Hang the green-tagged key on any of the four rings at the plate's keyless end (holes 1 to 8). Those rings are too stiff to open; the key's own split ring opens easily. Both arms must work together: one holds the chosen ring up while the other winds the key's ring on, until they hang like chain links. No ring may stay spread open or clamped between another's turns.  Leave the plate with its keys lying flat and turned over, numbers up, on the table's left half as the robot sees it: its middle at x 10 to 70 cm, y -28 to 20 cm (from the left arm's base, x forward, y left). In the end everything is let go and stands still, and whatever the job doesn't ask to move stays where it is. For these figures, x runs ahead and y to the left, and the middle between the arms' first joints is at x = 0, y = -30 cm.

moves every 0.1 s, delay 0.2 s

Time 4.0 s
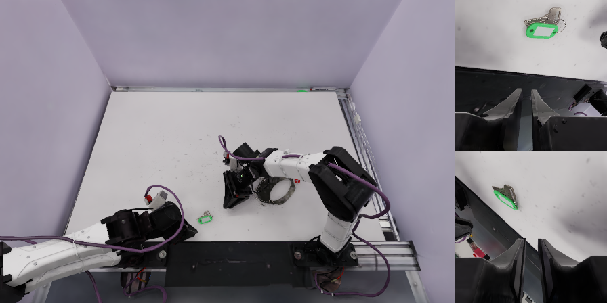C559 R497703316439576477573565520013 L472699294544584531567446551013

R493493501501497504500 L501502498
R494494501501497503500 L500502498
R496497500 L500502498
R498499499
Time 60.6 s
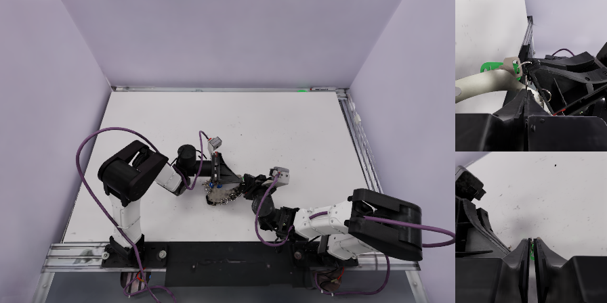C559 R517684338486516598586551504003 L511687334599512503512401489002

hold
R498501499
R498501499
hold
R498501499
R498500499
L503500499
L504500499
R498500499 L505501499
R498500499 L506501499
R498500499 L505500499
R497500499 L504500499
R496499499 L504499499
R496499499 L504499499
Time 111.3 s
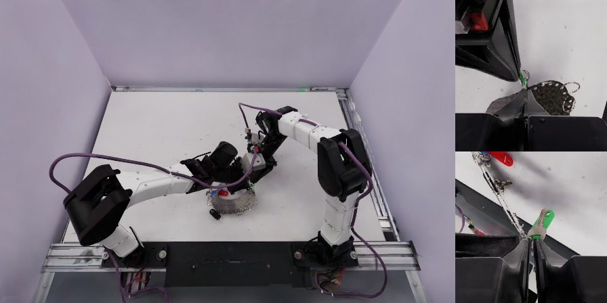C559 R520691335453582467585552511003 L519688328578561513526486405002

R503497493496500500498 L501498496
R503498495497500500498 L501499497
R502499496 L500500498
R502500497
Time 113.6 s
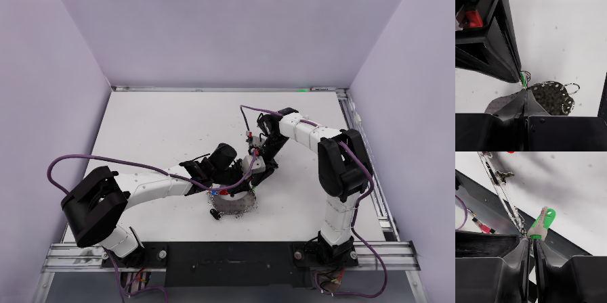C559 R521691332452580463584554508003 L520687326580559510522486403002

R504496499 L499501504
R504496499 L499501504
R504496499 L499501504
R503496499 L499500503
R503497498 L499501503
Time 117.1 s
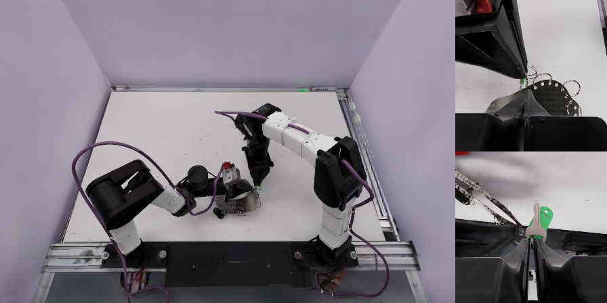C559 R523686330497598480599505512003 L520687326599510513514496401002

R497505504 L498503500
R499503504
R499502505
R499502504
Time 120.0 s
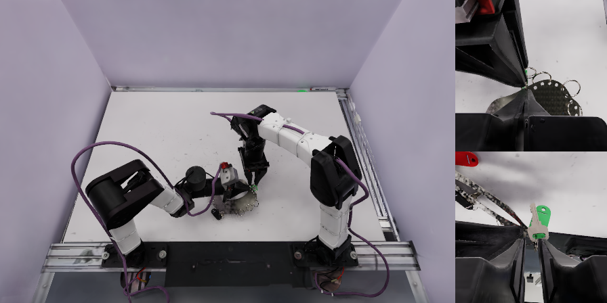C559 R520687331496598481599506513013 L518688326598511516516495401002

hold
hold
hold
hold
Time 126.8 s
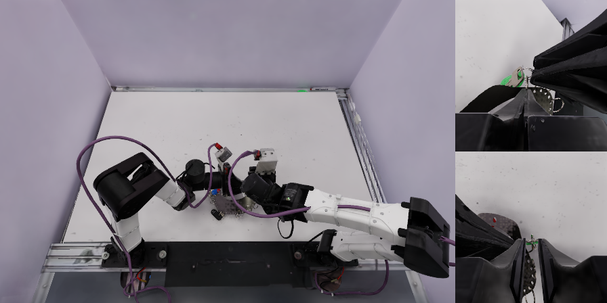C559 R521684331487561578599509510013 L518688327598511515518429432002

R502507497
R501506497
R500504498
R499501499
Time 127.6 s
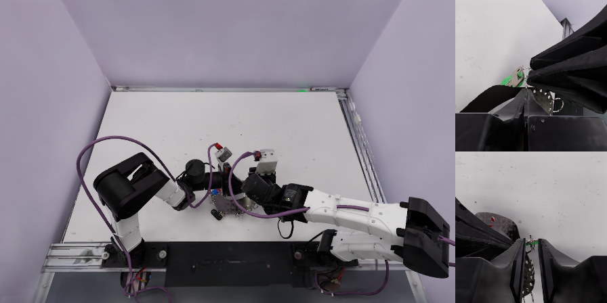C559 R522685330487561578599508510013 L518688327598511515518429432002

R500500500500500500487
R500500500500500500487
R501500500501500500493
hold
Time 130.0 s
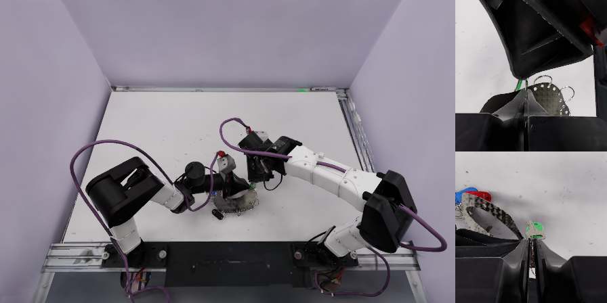C559 R521686334488594533599509510003 L518688328598511517519473406002

R503498492492497498498 L501501494505502501500
R503497493494498499498 L501500495503502501500
R503497494494499499498 L501500495
R502497494495499499498 L501500495
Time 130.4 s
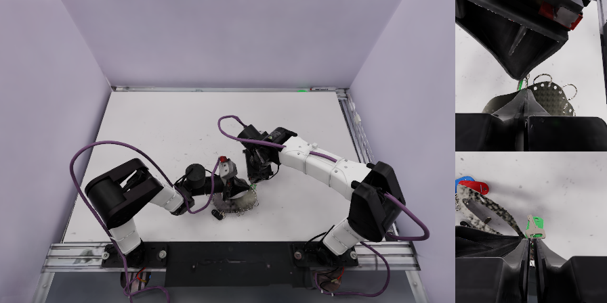C559 R521686333488597523599509511003 L518688327598511516518483403002

R502498495495500499498 L500501496
R502500496497500499498 L500502497
R501500497 L499503499
L499503500
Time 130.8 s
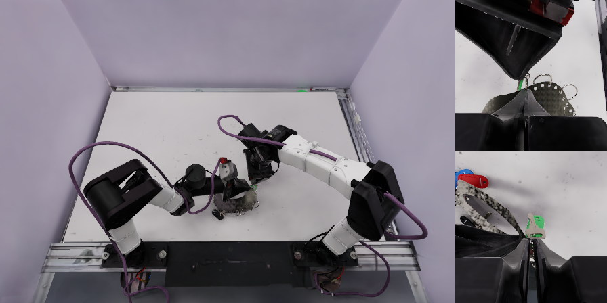C559 R521686332489597519599509512003 L519687326598511515517485403002

L499503500
L499503501
L499503501
L499503501
L499502501
L499502501
L499502500
R500499500498500499498 L500502500504500501500
R500499500496500499498 L500502499508500502499
R501499499493499499498 L500502499512501502499
R501500499492499499498 L500502499514501503499
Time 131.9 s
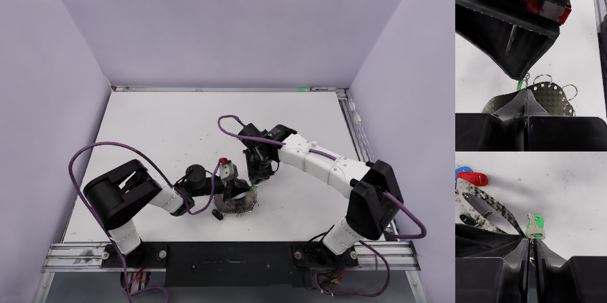C559 R521686332489598517599509512003 L519687326598511515516486402002

R501500500492499499498 L500502499516501503499
R501499500493499499498 L500501500517501502499
R501500499493498499498 L500501500517500502499
R501500499493498499498 L500501500517500502499
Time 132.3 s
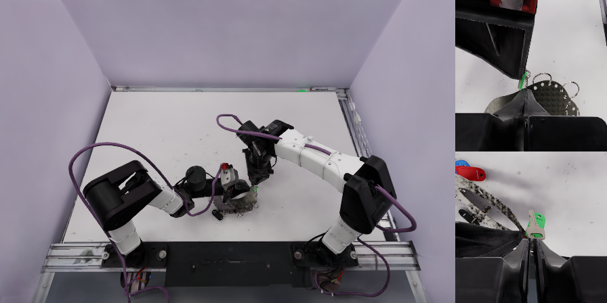C559 R521686331490599510599509511003 L519688325598512514514498401002

R501500499492498499498 L500500500517500502500
R501500500492498499498 L500500500517500502499
R501500500492498499498 L500500501517500503499
R501500499492498500498 L500500500517501503499
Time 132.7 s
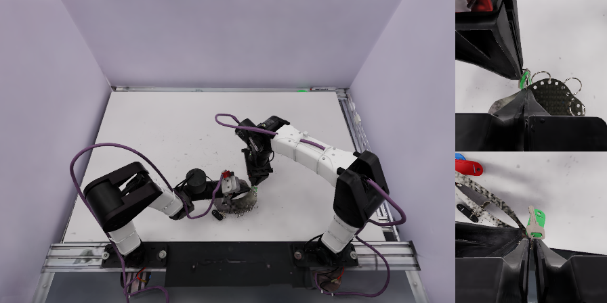C559 R521686330492600502599508511003 L519688325598511514512514402002

R502500499492498500498 L500500500517501502499
R502500498492498500498 L500501500517501502499
R502500499494498500498 L500501500512500502499
R502500499497498500498 L501501501508500501499
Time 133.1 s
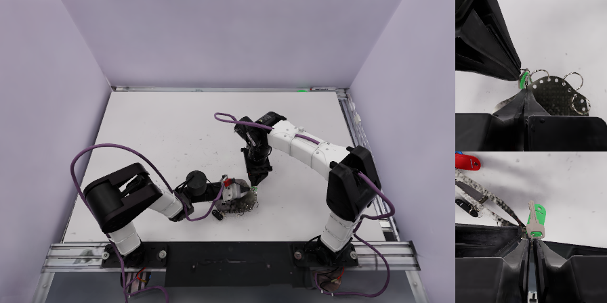C559 R521686330492600495599508510003 L518688325598512514510529405002

L501501501504499500499
hold
hold
hold
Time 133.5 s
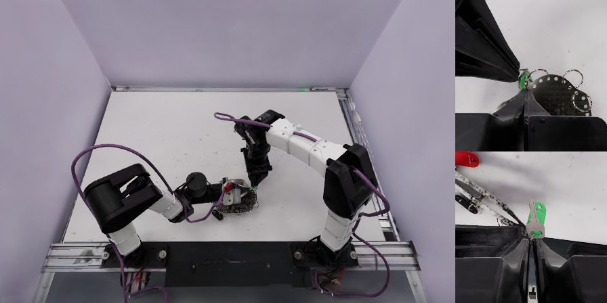C559 R521686330493599491599508511003 L519688324598512514509536407002

hold
hold
hold
hold
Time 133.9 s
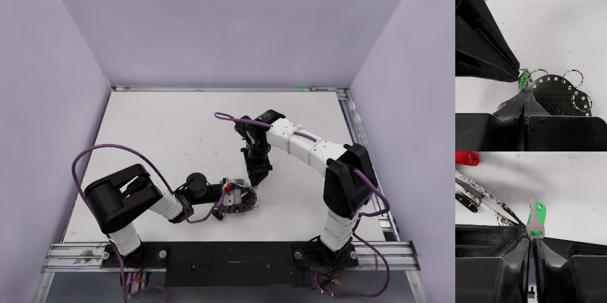C559 R521686330492599491599509512003 L519688324598511514509537407002

hold
hold
hold
hold
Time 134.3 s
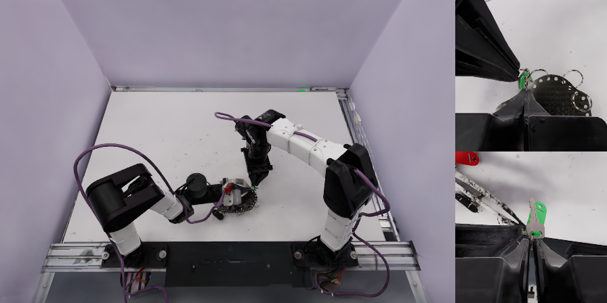C559 R521686330492599491599509512003 L519688325598511515510537408002

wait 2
R500500499499500499498 L499501500506501502499
R500500499 L500501500511501503499
R501501498498500499498 L500501499516502503499
R501502496497500499498 L500502498519502504499
R500502496497500499498 L499502497520502504499
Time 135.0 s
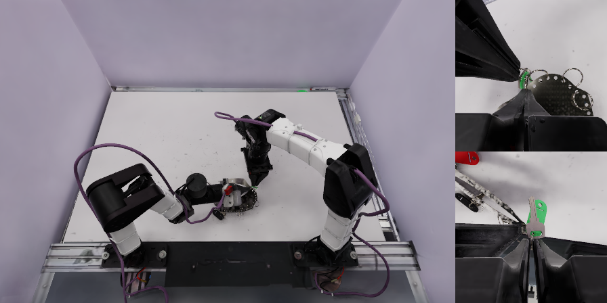C559 R521686330492599491599509512003 L519688325598511515509542410002

R500502496497500499498 L499502498521502504499
R500502496497500499498 L499502498521502504499
R500502496497500499498 L499503499521503504499
R500503496496500499498 L499503498521503504499
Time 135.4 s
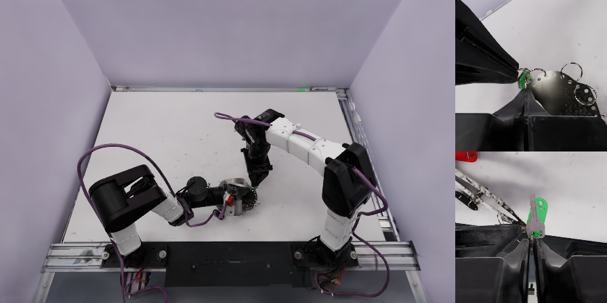C559 R521686329493599489599509512003 L519688324598511515506558419002

R500503495496500499498 L499503498521502504499
R501503495496500499498 L500502498522502504499
R501503495496500500498 L500502498522502505499
R500502496 L499501500516502504499
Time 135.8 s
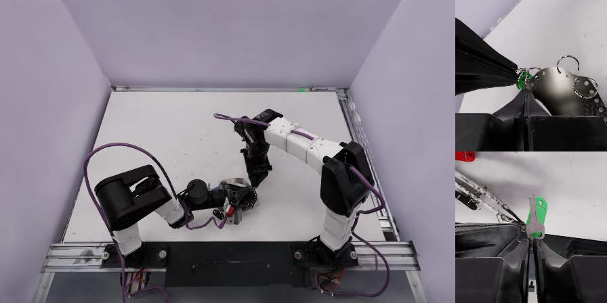C559 R521687329494599487599508512003 L519689324598511515502573432002

R500502497 L499501500510501503499
R500501497 L499501500505500501499
R500501497
R500501497
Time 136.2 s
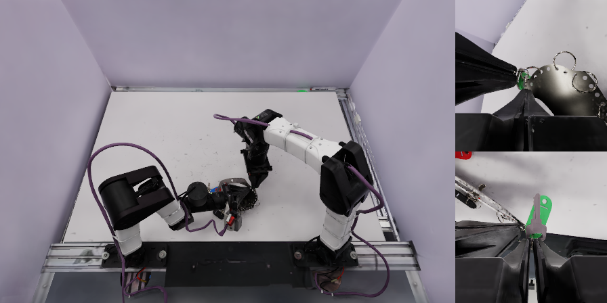C559 R521687328494599485599508512003 L519689324598511515499583444002

R500501497
R500501498
R500501498
R500501498
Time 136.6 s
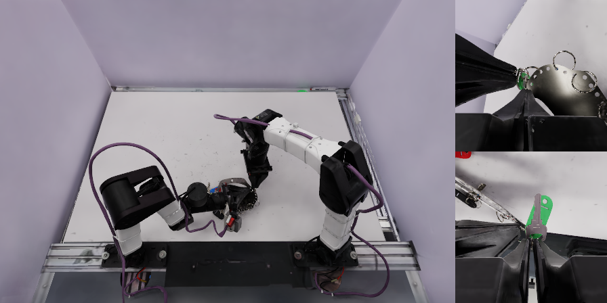C559 R521687328494599484599508511003 L519689323598511515499584445002

R500500498
R501500498
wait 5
R501501498498500502498 L500500500502501503499
R501501498496499504498 L500500500505502506499
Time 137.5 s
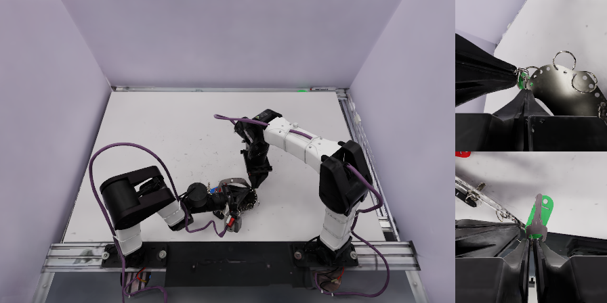C559 R521687328493598484599509512003 L519689323598511515499584445002

R501502497495499506498 L501500500507502509499
R501502498494499507498 L501499500508502511499
R501503498494498507498 L501500501508502512499
R502503499494498507498 L502500502509502513499
R502504500495498507498 L502501503509501513499
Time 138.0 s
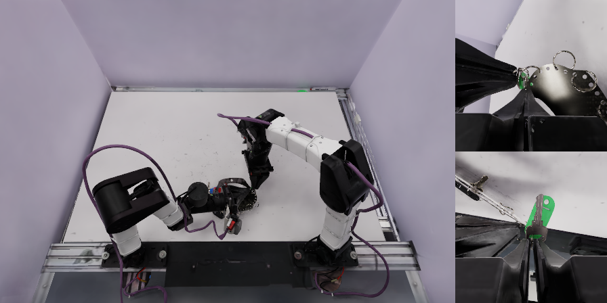C559 R521687327488597478598515510003 L519689322598516514493587451002

R502505500494498508498 L502501503509501514499
R501505500496498506498 L501502503506501511499
R500504501498498504498 L500502504503500508499
R499503501 L500501504501499505499
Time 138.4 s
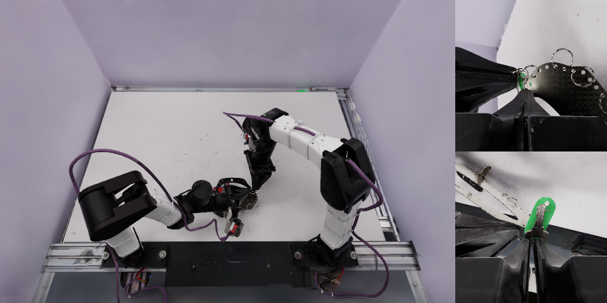C559 R522687327481594472597523510003 L519688322596524513483590459002

R500503501 L500501504500499503499
R500503501 L500500504500499503499
R500502501 L500500504
R500502501 L500500504
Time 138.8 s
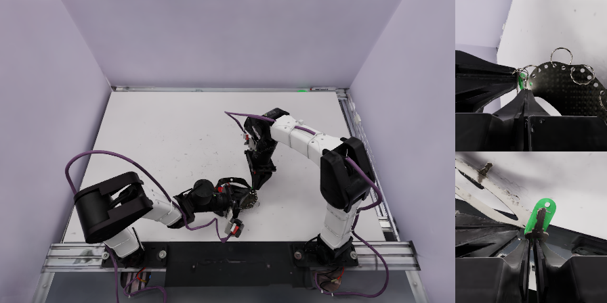C559 R522688327479593471596525510003 L519689322596526513480590462002

L499499503
L499499503
L499499503
L500499502
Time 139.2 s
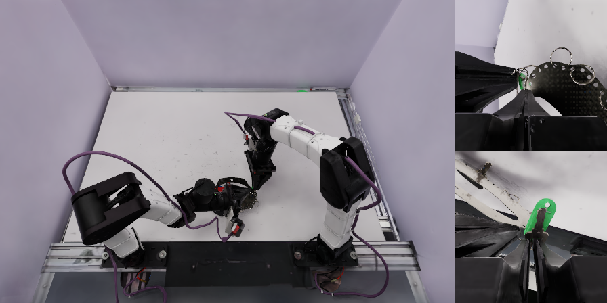C559 R522688327479593471596525511003 L519689322595529513478589461002

L500499502
L500498502
L500499502
L500498502
L500498502
L500498502
L500498501
L500498501
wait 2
L500498501494498498499
R501499500 L501497501487496497499
R501499500501501500498 L501497502481494496499
L501497501477494495499
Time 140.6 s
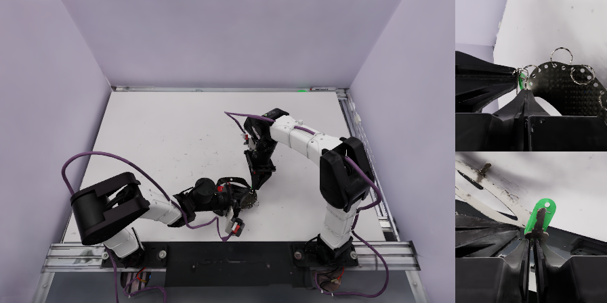C559 R522688327479593472596525511003 L519689323595529513478589460002

R500499500 L501496500475494495499
R500498500502501500498 L501496500475494495499
R500498500 L501496499474494495499
R501498500 L501496498474494495499
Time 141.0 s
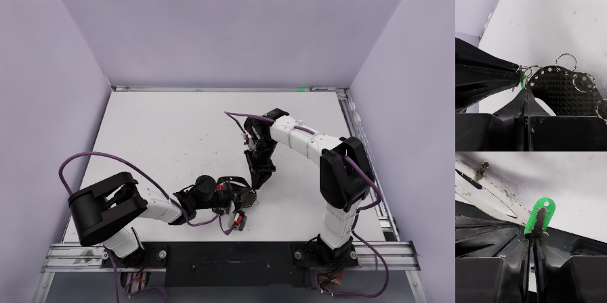C559 R522689327479594472596525511003 L519689324594529514484580442002

R501497501503500500498 L501495498474495494499
R501496501503500500498 L501494498474495494499
R501496502504500500498 L502494498474495494499
R501497501503500500498 L502495498474494494499
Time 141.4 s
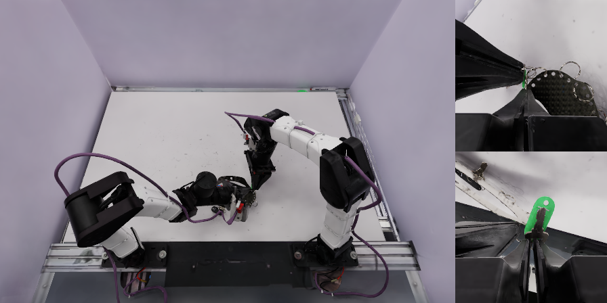C559 R521689327478594473596525510003 L519689324594530515491565425002

L502496498474494494499
R500500500 L501496498474494494499
R500500500501500500498 L501496498474495495499
L501496498474495495499
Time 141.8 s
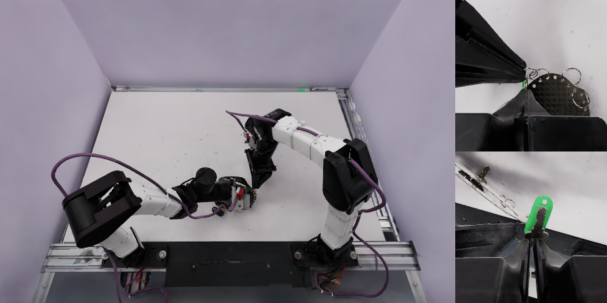C559 R522688328478594476596525511003 L519689325594529515499547412002

R500500500502500500498 L501496499475495494499
L501495499475494494499
L501495499481496495499
L502496499488498497499
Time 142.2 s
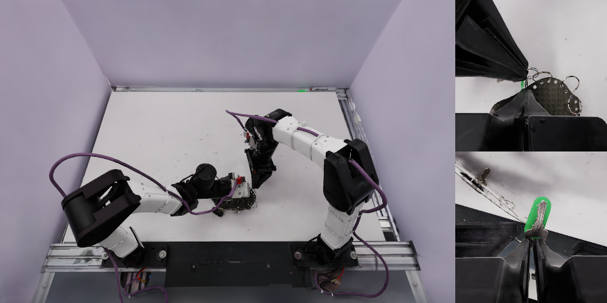C559 R522688328477595477596526511003 L519689325594530514507525403002

L502496499493500498499
L502496499497501498499
L502496499
L502496499
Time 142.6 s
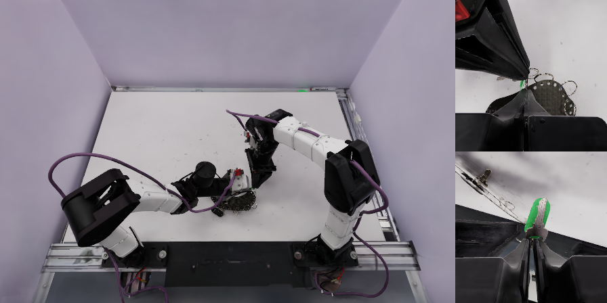C559 R522688328477595478596526511003 L519689325594530514511513401002

L502496499
L502496499
L502496499
L502496500
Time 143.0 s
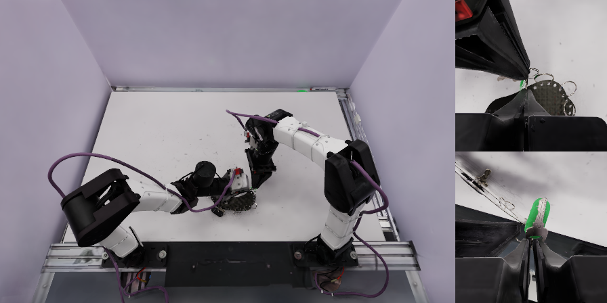C559 R521688328477595478596526510003 L519688325594530514511511401002

L502496500
L502496500
L502497500
R501501501501494500499 L502497500501494499499
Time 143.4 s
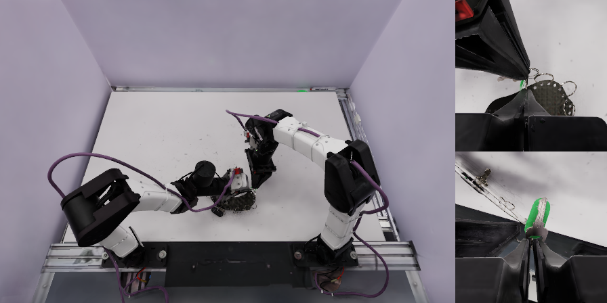C559 R521688328477595478596526510003 L519688325595530513510511401002

R500501502501487500499 L503497500502487499499
R499500503501481500499 L503497500502481499499
R498500504501478500499 L501497501503477500499
R493501506501477501499 L496498503503474500499
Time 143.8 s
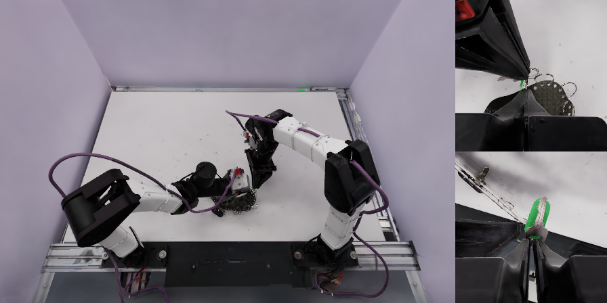C559 R522688328478595477596525515003 L520688324594530516514511402002

R490502506501476503499 L493499503503473500499
R488502507501476504499 L492499504503473500499
R488502507501476505499 L492499504503472499499
R487501507501477506499 L491499505503472499499
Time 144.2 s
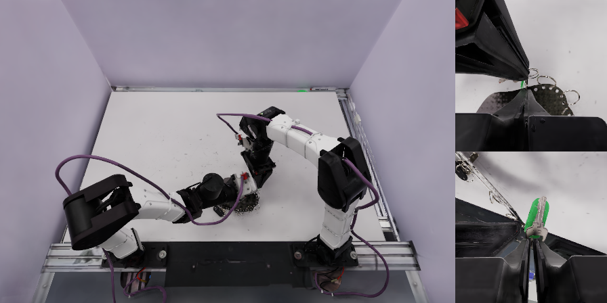C559 R524688328487596474591522535003 L522688324589531534532514406002

R487502507501477506499 L491499505503472499499
R487502507501483505499 L491499506502478500499
R489503508501489504499 L492500507502484500499
R490504508501495504499 L493501507501489500499
